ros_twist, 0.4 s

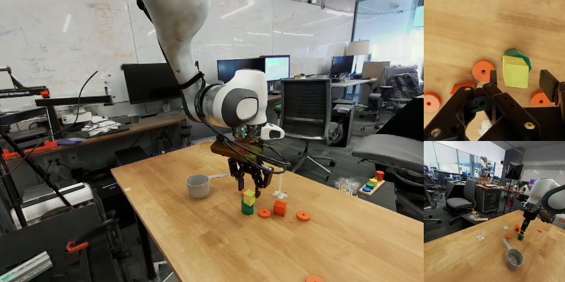R 589 55 78, -1 2 -100, -25 97 2, 56. Camera 209 -355 429, 51 80 -32, 83 -55 -6

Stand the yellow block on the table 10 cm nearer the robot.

twist: {linear: {x: 0.000, y: 0.001, z: -0.026}, angular: {x: 0.00, y: -0.02, z: 0.04}}
gripper: {position: 0.056}
